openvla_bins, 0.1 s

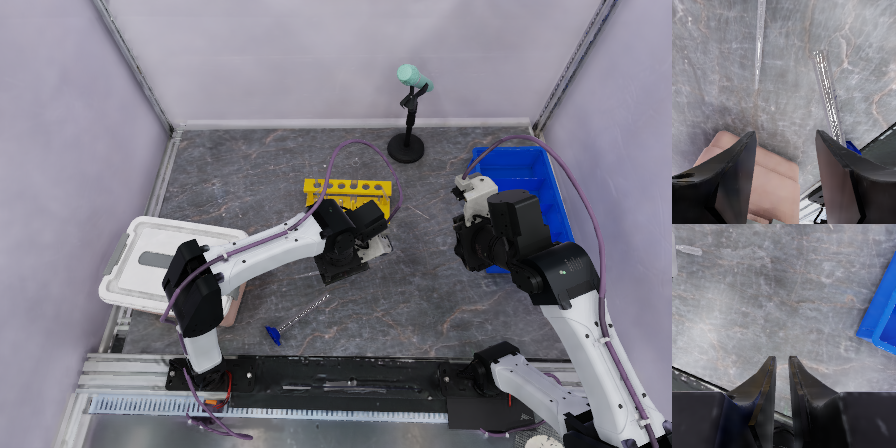R 237 43 776, -26 -20 94, 92 -36 17, 11. L -24 101 910, 3 33 95, 36 88 -32, 42. Camera 967, -4 -50 -87

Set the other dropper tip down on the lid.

128 128 128 128 128 128 34 128 132 129 121 120 123 127
